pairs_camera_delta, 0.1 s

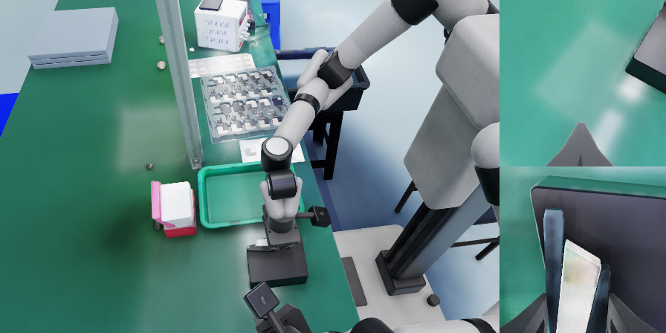R 68 178 839, 0 64 77, 16 76 -63, 35. L 16 287 655, -44 1 90, 79 -48 39, 0. Camera 834, 0 -63 -78

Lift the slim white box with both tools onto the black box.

R: position x=+3 y=+21 z=-12 rotation rx=+0.5 ry=-0.2 rz=-0.4 grip=-5
